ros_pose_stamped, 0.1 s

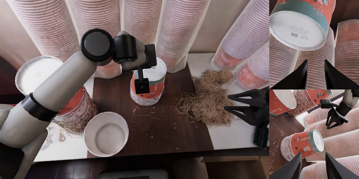R 365 -276 310, 34 91 -23, 52 2 85, 37. L 549 -27 282, 48 -13 -87, 0 99 -15, 26. Camera 223 28 693, 46 -6 -88, -7 -100 4
right_pose: {position: {x: 0.3649, y: -0.2761, z: 0.3098}, orientation: {x: -0.324, y: -0.714, z: -0.618, w: 0.045}}
right_gripper: {position: 0.0370}
left_pose: {position: {x: 0.5489, y: -0.0270, z: 0.2816}, orientation: {x: -0.019, y: 0.967, z: -0.073, w: 0.245}}
left_gripper: {position: 0.0259}

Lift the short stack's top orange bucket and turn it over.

right_pose: {position: {x: 0.3648, y: -0.2761, z: 0.3096}, orientation: {x: -0.325, y: -0.714, z: -0.618, w: 0.045}}
right_gripper: {position: 0.0387}
left_pose: {position: {x: 0.5633, y: -0.0254, z: 0.2810}, orientation: {x: 0.005, y: 0.970, z: 0.006, w: 0.242}}
left_gripper: {position: 0.0292}
